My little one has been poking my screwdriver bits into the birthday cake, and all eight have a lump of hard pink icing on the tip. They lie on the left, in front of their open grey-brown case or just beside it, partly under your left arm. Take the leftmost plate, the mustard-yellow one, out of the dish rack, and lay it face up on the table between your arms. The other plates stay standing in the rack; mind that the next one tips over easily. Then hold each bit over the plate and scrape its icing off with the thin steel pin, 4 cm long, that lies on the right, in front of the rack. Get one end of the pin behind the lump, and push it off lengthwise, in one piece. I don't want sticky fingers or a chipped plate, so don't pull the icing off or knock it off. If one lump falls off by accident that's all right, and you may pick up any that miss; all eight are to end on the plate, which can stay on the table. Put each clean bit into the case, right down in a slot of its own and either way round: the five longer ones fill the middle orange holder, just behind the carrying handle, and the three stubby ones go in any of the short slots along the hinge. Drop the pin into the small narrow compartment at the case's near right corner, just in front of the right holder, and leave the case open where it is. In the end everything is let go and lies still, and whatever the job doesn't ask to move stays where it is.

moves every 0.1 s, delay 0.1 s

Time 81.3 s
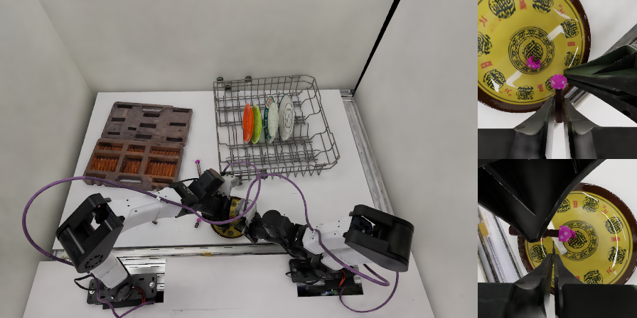C557 R505731337419541541545500589002 L498732331550586512580460455011

R491492504
R491490504501500503499
R492490504501500503499
R493491505501501502499
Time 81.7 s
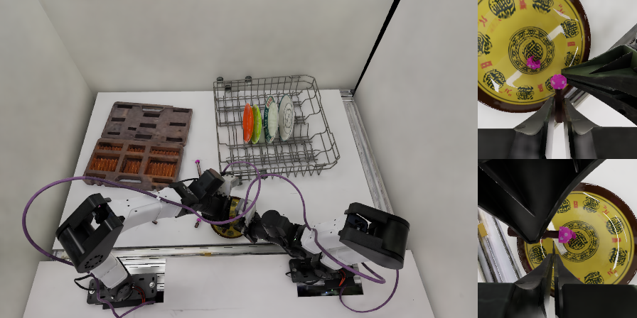C557 R505731337419541541545500589002 L498732331550586512580460455011

R494491507
R495491510501503502499
R497491512501504502499
R498491514501505502499
R500491518502506502499
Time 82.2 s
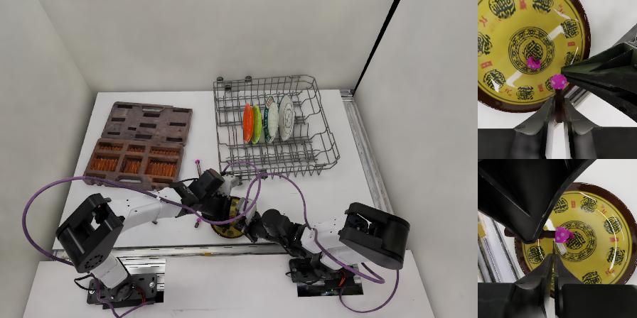C557 R505731338419541542546500589002 L498732331550585513580460455011

R502491522502508502499
R504492524502509501499 L499500498
R506492526502511501499 L499501496
R508493528503512500499 L498501494496501501490
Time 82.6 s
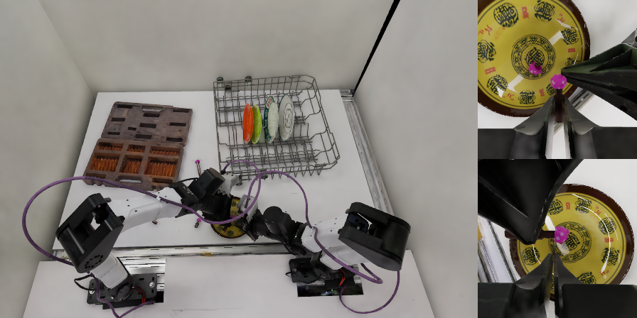C557 R506731340419540542547502588002 L499732333551585515580460454011

R510493530503513500499 L498502493496501501490
R509493528503513500499 L499501495
R503493518502508500499 L502499501
R502493516502506501499 L503498504
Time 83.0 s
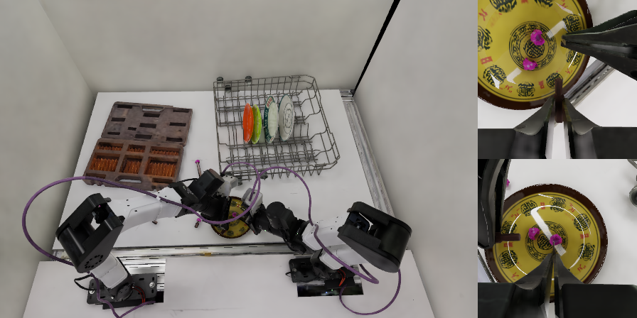C557 R510731347424540551556501583002 L497732330549586510580460455011

R502493515502506501499 L503498504
R503493516502506501499 L503498504
R500493512502504501499 L503498504
R500493512502505501499 L503498504
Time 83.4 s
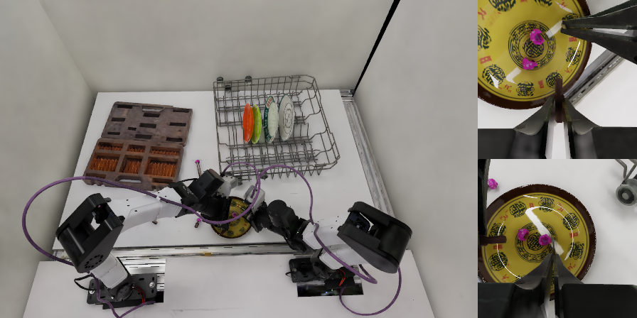C557 R511731349426540554559501581002 L498732330549586510580460455011

R501493513502505501499 L503498504
R502493514502505501499 L503499504
R501493514502505501499 L502499503
R499493510502504501499 L501499503
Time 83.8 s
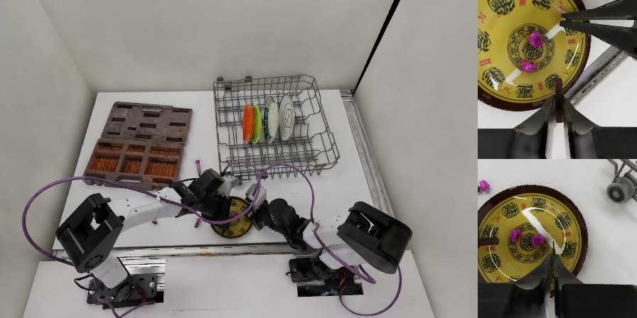C557 R513731351428540556562501579002 L498732330550586511579459455011

R497493507 L500500502
R496493507
R496493507
R497493507
R497493507
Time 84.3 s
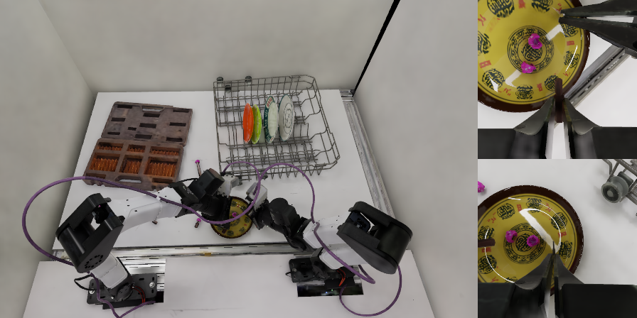C557 R513731352429540558563500578002 L498732330551585512579459455011

R497494505
R498497503
hold
hold
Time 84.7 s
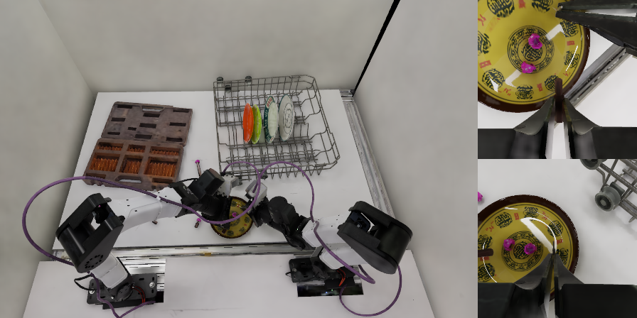C557 R513729354429538560565500576002 L498732330551586511579459455011

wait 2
R501504493498498498499 L491495500501498504490
R503507487497496496499 L482490499501497507490
R504506480497494496499 L470477499502495510490
R504502474497492496499 L460464499503495511490
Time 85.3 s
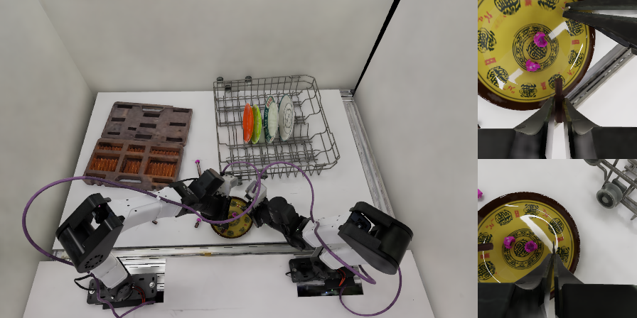C557 R513729352429540558563500577002 L496732330546588513582463456011

R504500472497492497499 L446463516506493511490
R506503470497492496499 L434472531507492513490
R507507472497493495499 L421490544505491516490
R508510474497493495499 L415501548504491518490
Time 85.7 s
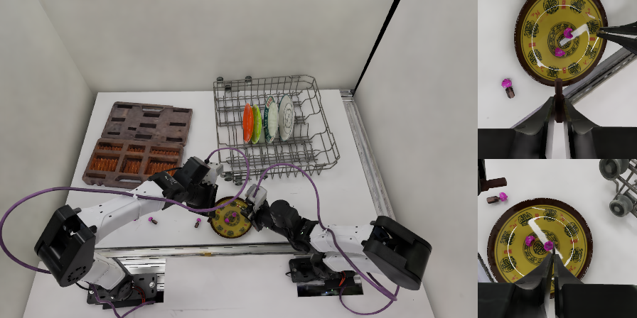C557 R510723346423536553557500582002 L481721341538589525589472464011

R508512481497495495499 L414503549504492518490
R507511487498497496499 L416503550504492518490
R507514490497498496499 L418503551503492518490
R507514492498498496499 L419502552504492517490
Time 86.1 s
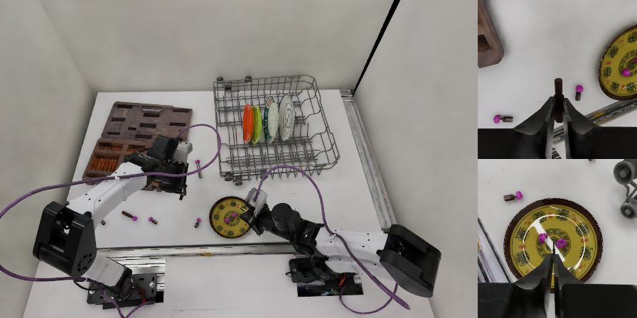C557 R510722343421536550554500584002 L456721360520592534597487478011

R507513493498499497499 L421501554505492516490
R507513494498499497499 L421500556506492516490
R507513494498499497499 L428504552505493514490
R507513494498499497499 L434508549505495512490
